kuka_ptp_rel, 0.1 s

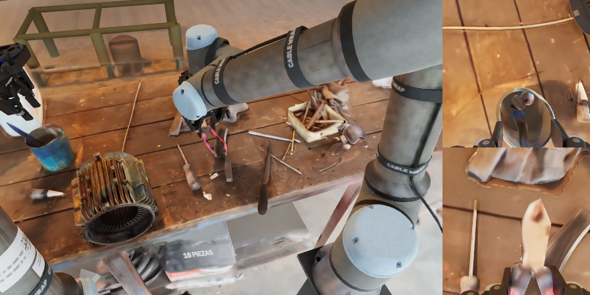R joints -54 -103 -113 -54 90 25, 494 -153 92, 0 0 -100, 19 -98 0, 44. L joints -76 -107 -89 -80 79 119, 602 310 206, -5 -21 -98, -97 26 0, 52. Camera -127 -3 715, 64 -21 -74, -30 -95 0

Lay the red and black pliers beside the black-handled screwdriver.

R: PTP_REL {A1 0.26, A2 -0.27, A3 0.38, A4 -0.15, A5 0.07, A6 1.35}
R: GRIP(3.6)
L: GRIP(52.3)
